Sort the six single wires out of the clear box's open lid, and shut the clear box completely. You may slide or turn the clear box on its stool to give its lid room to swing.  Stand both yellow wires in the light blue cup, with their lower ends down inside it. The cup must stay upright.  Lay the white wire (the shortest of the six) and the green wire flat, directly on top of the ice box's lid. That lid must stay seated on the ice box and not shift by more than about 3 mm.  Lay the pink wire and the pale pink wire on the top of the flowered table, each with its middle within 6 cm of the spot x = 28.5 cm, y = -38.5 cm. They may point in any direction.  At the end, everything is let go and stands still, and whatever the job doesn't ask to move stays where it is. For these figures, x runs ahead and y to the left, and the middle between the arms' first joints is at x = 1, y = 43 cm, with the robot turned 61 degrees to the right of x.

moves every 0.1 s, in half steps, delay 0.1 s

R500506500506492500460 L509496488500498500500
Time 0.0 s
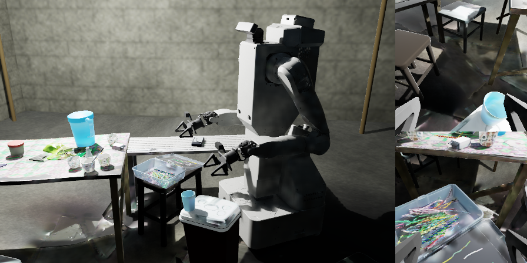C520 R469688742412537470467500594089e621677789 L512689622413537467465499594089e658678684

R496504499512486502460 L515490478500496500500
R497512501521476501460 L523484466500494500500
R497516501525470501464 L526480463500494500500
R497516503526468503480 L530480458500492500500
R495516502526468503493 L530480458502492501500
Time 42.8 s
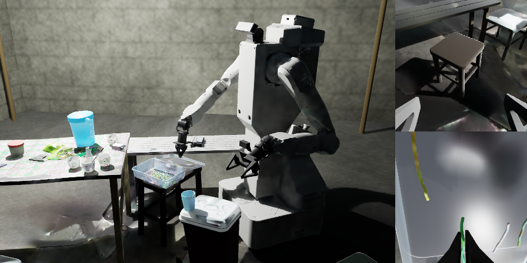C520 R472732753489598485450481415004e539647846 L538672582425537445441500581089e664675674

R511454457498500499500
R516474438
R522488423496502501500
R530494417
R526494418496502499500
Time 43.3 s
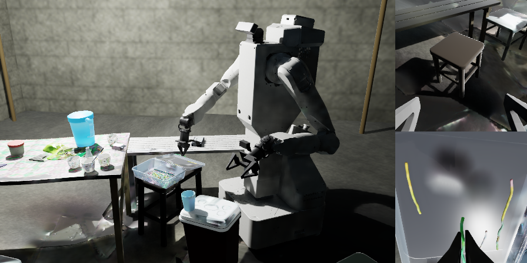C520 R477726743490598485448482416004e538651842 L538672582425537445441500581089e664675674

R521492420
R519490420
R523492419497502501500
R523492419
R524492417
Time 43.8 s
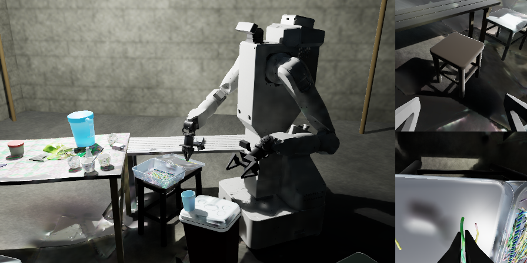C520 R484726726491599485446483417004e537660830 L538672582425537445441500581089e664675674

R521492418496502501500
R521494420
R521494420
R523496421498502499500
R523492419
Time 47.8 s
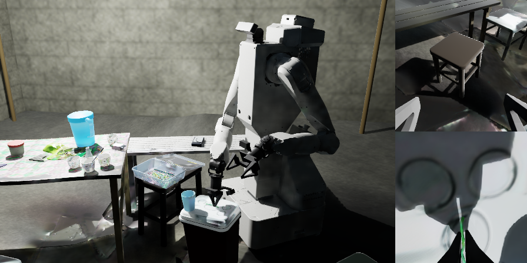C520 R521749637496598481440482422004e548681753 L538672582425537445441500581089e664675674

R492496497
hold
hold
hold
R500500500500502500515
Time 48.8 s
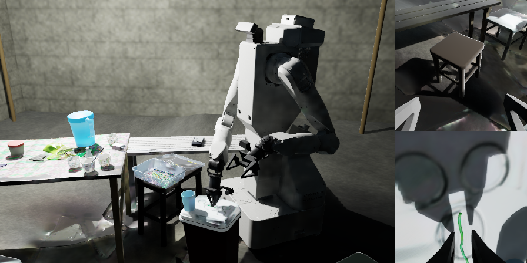C520 R520748637495598480439481423017e547681753 L538672582425537445441500581089e664675674

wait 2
R496472505
R495446509
R475428538500502500500
R455426564499504502500
R445446580
R451466576501506503500
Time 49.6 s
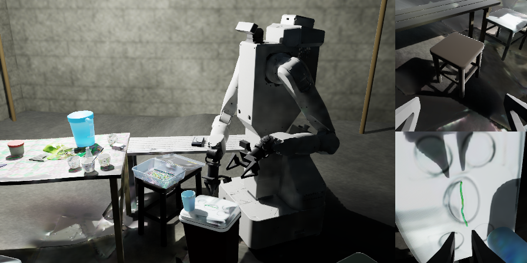C520 R517736642495598479439481423017e543681760 L538672582425537445441500581089e664675674

R464474568
R482482543
R482482543
R474480552501502498500
R464478568
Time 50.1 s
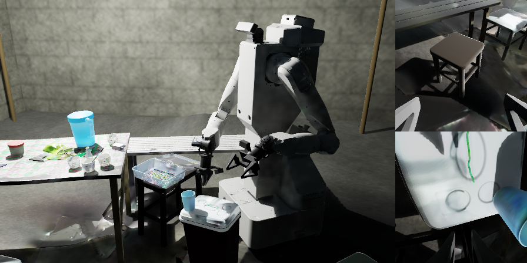C520 R507728658493598480436480426017e538679774 L538672582425537445441500581089e664675674

R473490552502504501500
R481496551
R482494555501502498500
R476492566
R474496554e483484547
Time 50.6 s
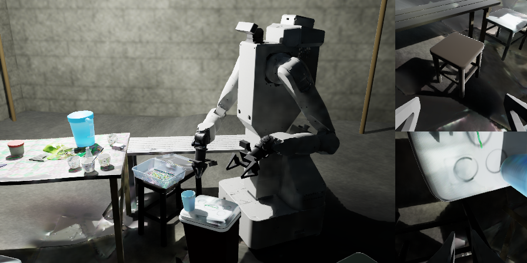C520 R499724671492598480435480427017e535677785 L538672582425537445441500581089e664675674

R476500553503502499500e483484547
R473498556
R464494563500504500500
R471498551
R479504552
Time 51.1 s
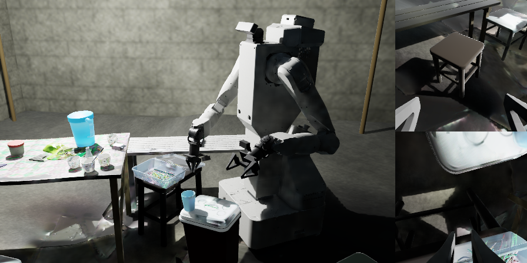C520 R490723685491598482432481429017e532674797 L538672582425537445441500581089e664675674

R484506556501500498500
R474504565
R474504554
R474504552502504501500
R476502555
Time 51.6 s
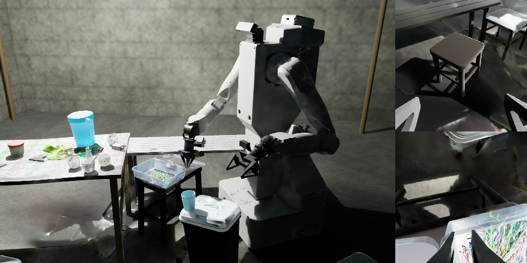C520 R483723698490598482431480430017e532670808 L538672582425537445441500581089e664675674

R477504564
R478504554503502499500
R474504552
R476502553500502500500
R471504566500504500500
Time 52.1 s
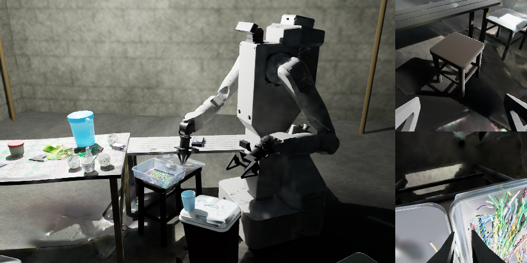C520 R477723710490598482430480431017e532666816 L538672582425537445441500581089e664675674

R478506554
R479504552
R476502553501502498500
R473506569
R476504553
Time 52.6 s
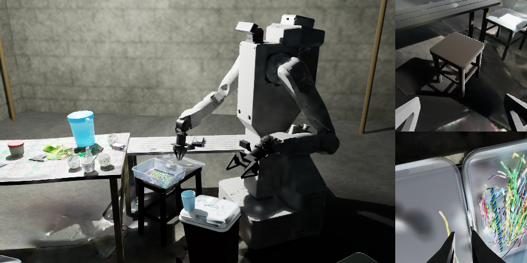C520 R471723724490598483429480433017e533662825 L538672582425537445441500581089e664675674

R476506553
R476506553500502500500
R476508559
R478506554503504499500
R483516534
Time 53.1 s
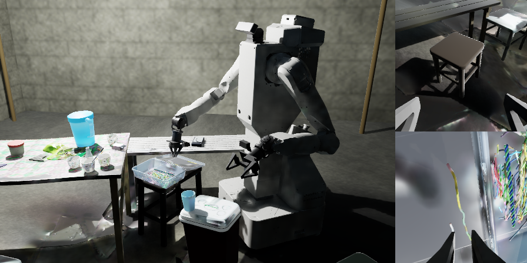C520 R464724736489598483428480434017e534657832 L538672582425537445441500581089e664675674

R489526517
R497530509
R499528508
R502522505
R501518503
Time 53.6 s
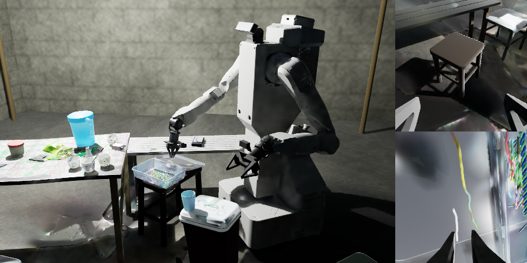C520 R459728742488598484427480435017e534656833 L538672582425537445441500581089e664675674

R501516503
R501518503
R501518503
R502514501
R504508499
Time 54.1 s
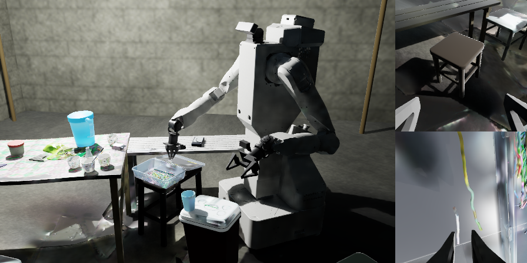C520 R458731744488598484427481435017e534656833 L538672582425537445441500581089e664675674

R505504498
R505504498
R505504498
R505504498
R505504498
R505502498
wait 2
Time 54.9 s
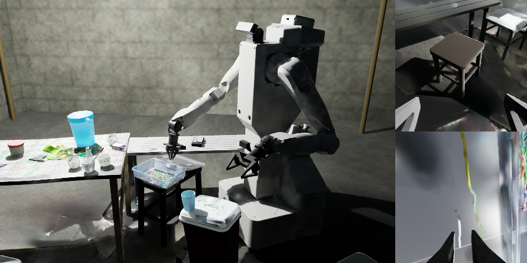C520 R458732744488598484427481435017e534657833 L538672582425537445441500581089e664675674

hold
R501506498500498500500
R503512497501494503500
R503510499501494503500
R501508498
R494508498
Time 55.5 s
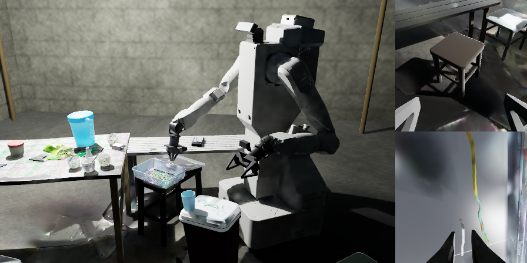C520 R460734743489598484429481432017e534657833 L538672582425537445441500581089e664675674

R494510500
R492508497
R494510498
R495510496
R500500500
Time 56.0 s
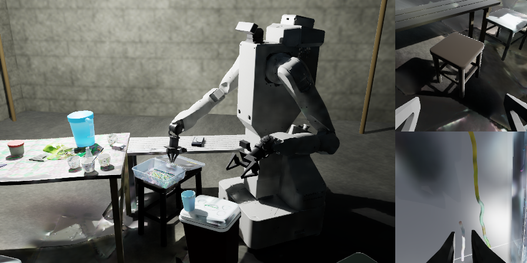C520 R459736743489598484429481432017e535658832 L538672582425537445441500581089e664675674

R500500500
R498498499
R499498502
hold
R500500500500500500488
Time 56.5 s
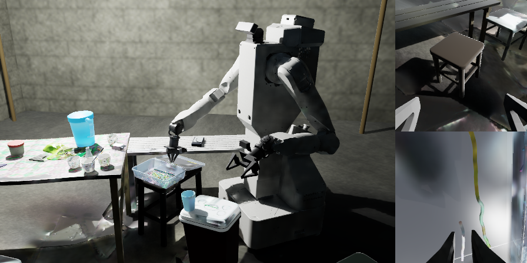C520 R459736743489598484429481432017e535658832 L538672582425537445441500581089e664675674

R497502501500500500488
R496500499500500500495
R496498499
R496498499
hold
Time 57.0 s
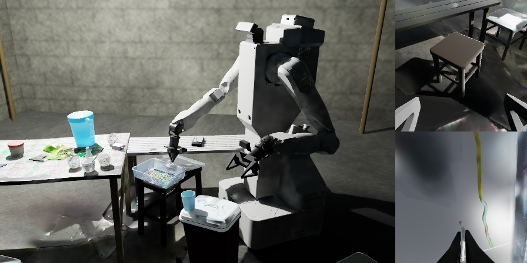C520 R459736744489598485429482432005e535658832 L538672582425537445441500581089e664675674

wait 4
R503488503
R504472506
R504460508
R505456510
R498470510
R501488509
R502496505
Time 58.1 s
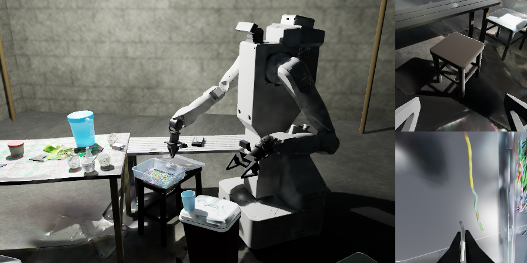C520 R459729743489598483430480432005e534655835 L538672582425537445441500581089e664675674

R502498505
R502498505
R502498505
R503498503
hold
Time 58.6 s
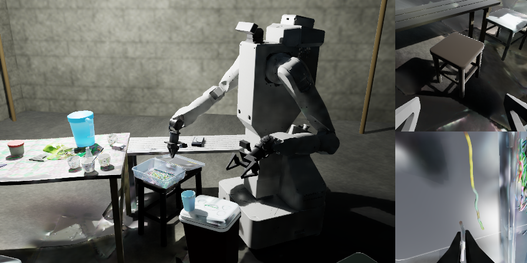C520 R460729744489598484430481432005e534655835 L538672582425537445441500581089e664675674

hold
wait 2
R505478491
R511456481
R523462455
R529480438497496503500
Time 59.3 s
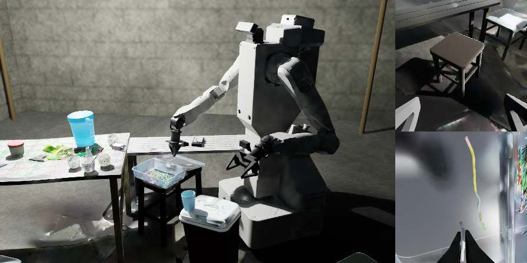C520 R463725742491598485429483432005e534655835 L538672582425537445441500581089e664675674

R532492429497496501500
R540498425498496499500
R535494423
R530492424495496502500
R516492450
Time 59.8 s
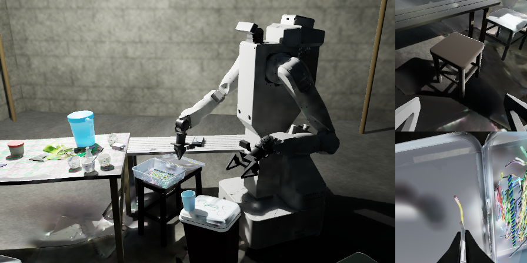C520 R472725727491598484430483431005e534660828 L538672582425537445441500581089e664675674

R519494454
R524496447499498502500
R531496428499496502500
R523494444
R519492447
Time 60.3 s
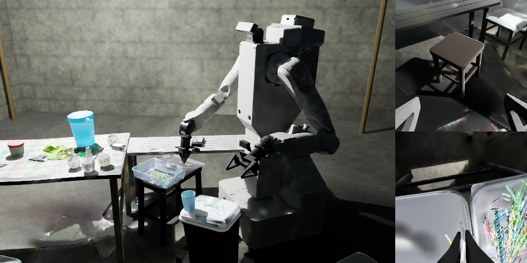C520 R480725715492598484432482429005e534665820 L538672582425537445441500581089e664675674

R522494446497498501500
R527494431
R523496449
R522496451498496499500
R523496444
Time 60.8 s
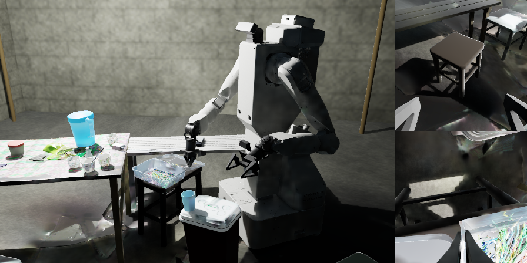C520 R487725703493598482433482428005e535670812 L538672582425537445441500581089e664675674

R525494431499496504500
R522492446
R524494451
R521498448
R529498432497498501500
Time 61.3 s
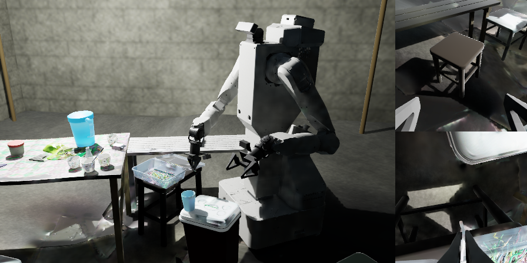C520 R493726692492598482434482427005e535673804 L538672582425537445441500581089e664675674

R526494446
R522498451
R522502446499498502500
R527504431
R524498447
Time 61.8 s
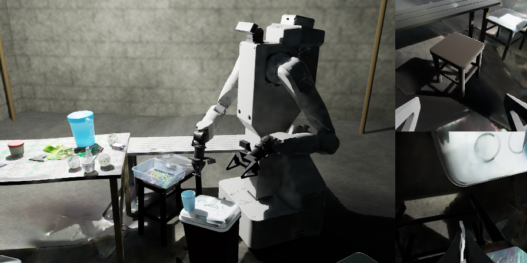C520 R500727679493598482435481426005e536676794 L538672582425537445441500581089e664675674

R522500451498496499500
R521508448
R526512435499496502500
R525502449
R524506451
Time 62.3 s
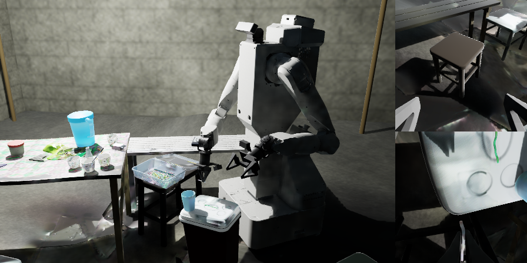C520 R509730667495598482437483424005e538679782 L538672582425537445441500581089e664675674

R520514446
R524522434499498502500
R537522428497494501500
R534522430496496501500
R527522438
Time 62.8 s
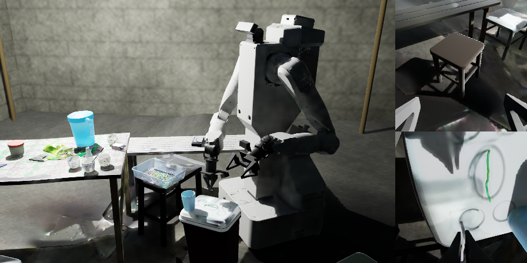C520 R515735656495598481438482423005e541681772 L538672582425537445441500581089e664675674

R517516459
R510520474499498502500
R501528485
R500532489
R503524491
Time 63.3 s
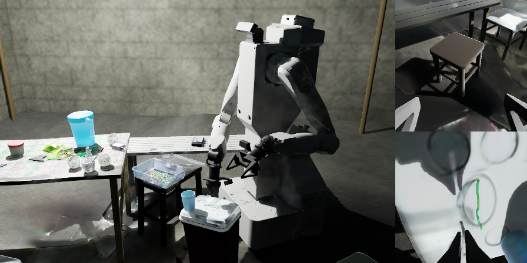C520 R519741647495598480439481423005e544681764 L538672582425537445441500581089e664675674

R508520490
R508516490
R505512491
R503512492
R503514492
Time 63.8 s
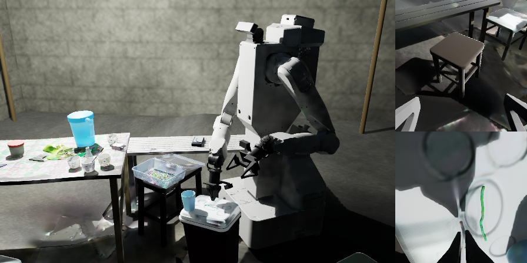C520 R519746646494598480439481423005e545682762 L538672582425537445441500581089e664675674

R503512491
R505506493
R502500494
R501498496
R501498496
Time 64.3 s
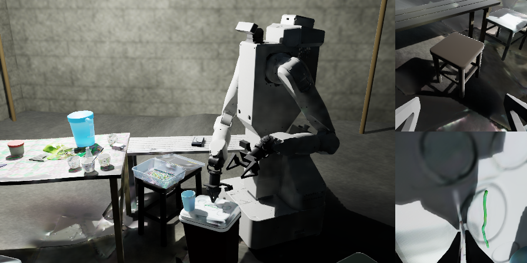C520 R519748645494598480439481423005e546682761 L538672582425537445441500581089e664675674

R501500496
hold
hold
hold
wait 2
R500500500500498500514
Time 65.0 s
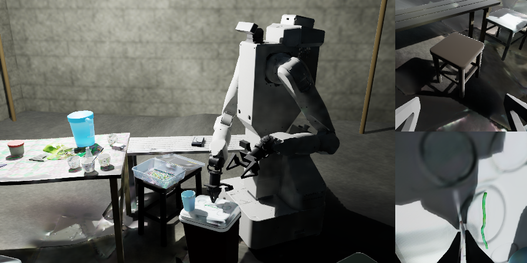C520 R520748645494598480439481423005e546682761 L538672582425537445441500581089e664675674

R500500500500498500514
R498498499500500500510
hold
hold
hold
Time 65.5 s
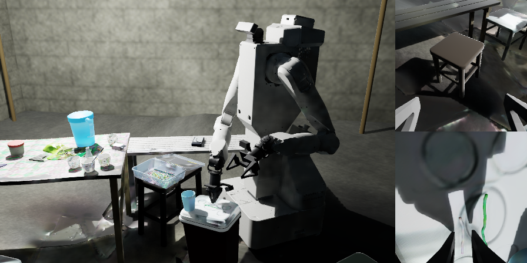C520 R520748645495598480440481422017e546682762 L538672582425537445441500581089e664675674

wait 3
R499474504
R497448509
R490434543
R476436576
R470462593503500503500
R469486591
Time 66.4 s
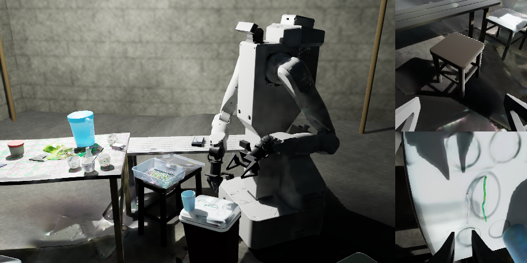C520 R521736650496598478441480422018e543681769 L538672582425537445441500581089e664675674

R480494582
R496498552
R498500552502500501500
R492496561
R487498581
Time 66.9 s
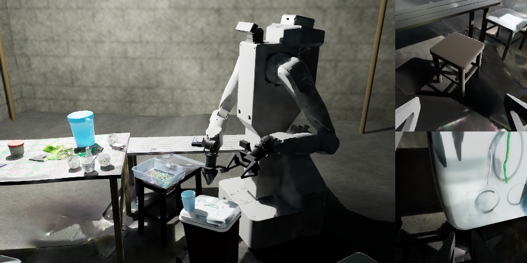C520 R515733668493598480440480422018e540680785 L538672582425537445441500581089e664675674

R489504560
R488504555504500501500
R491498559
R490498573
R489506558
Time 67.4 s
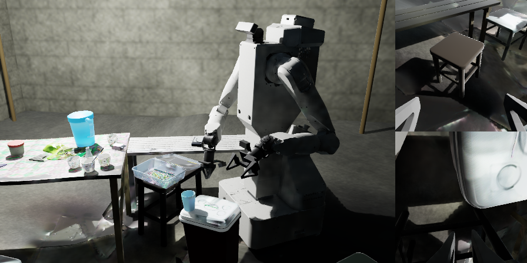C520 R512731683493598481441480422018e540677798 L538672582425537445441500581089e664675674

R489506558502500501500
R491500560
R491500578502498501500
R489504558
R491504554
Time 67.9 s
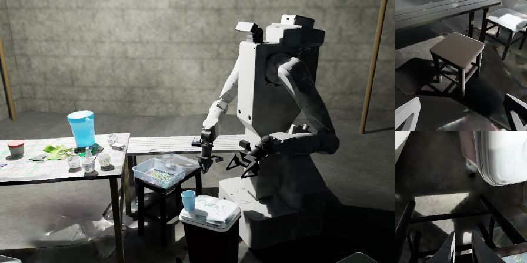C520 R509732698492598482441481421018e541672812 L538672582425537445441500581089e664675674

R491498559
R489498577501500503500
R491506560
R495506556
R492498557
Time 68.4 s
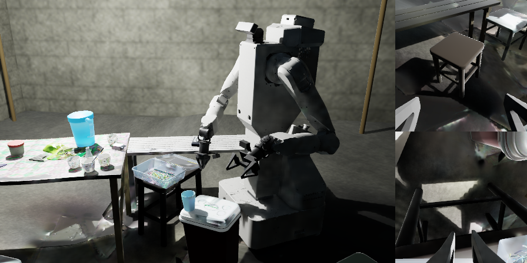C520 R505732711490598483441481422018e541667824 L538672582425537445441500581089e664675674

R489498577
R489504560
R493504559
R493500559502498501500
R493500578
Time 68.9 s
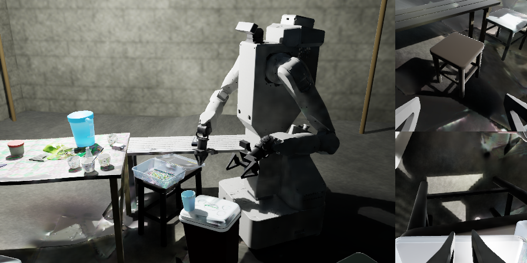C520 R503731724490598482442480421018e543659835 L538672582425537445441500581089e664675674

R489502558
R490502556
R492500557
R494502568
R490502562504500501500
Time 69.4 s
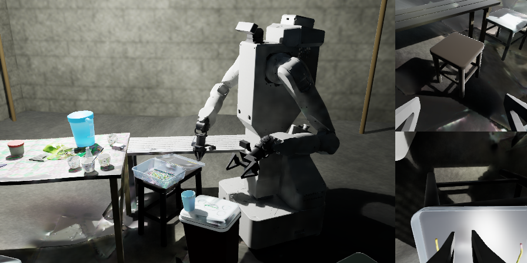C520 R501730736490598482442480421018e544651845 L538672582425537445441500581089e664675674

R494514540
R497522525e514498507
R500524517
R500524517
R498518512
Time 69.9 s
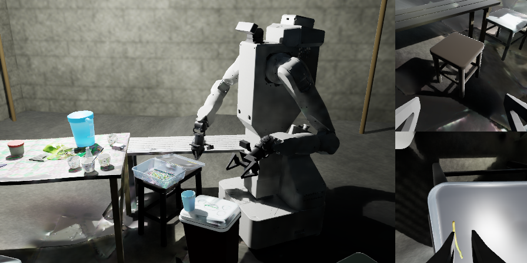C520 R498734747489598484442480421018e545646850 L538672582425537445441500581089e664675674

R498514510
R498514510
R498514510
R498514512
R501510509
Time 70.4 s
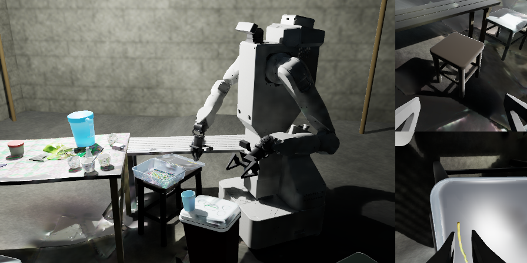C520 R497736748489598484442480421018e546646850 L538672582425537445441500581089e664675674

R502506505
R503502503
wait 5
R500506500501498503500
R501512498
R501510498
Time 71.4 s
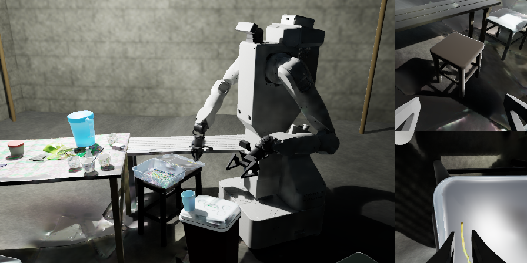C520 R497738750488598484443480420018e546646850 L538672582425537445441500581089e664675674

R499510496
R497510497
R497512497
R498512495
R496512494
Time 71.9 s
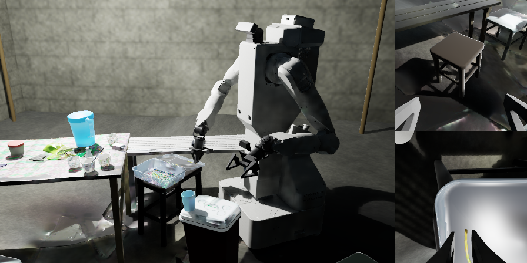C520 R497741750489598484443481420018e547647850 L538672582425537445441500581089e664675674

R496512494
R500500500
R500500500
hold
R496500499
